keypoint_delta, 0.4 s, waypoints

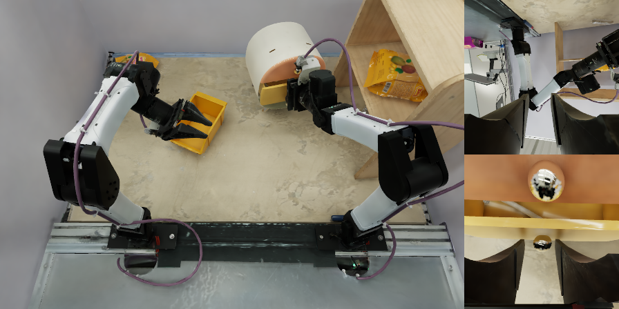R 197 749 603, -23 48 85, 96 0 26, 43. L -82 625 394, 76 63 -17, 25 -5 97, 34. Camera 879, -1 89 46, 100 1 0

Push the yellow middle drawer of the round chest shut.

R497494527492489503501490507 L500500500501500504499500495
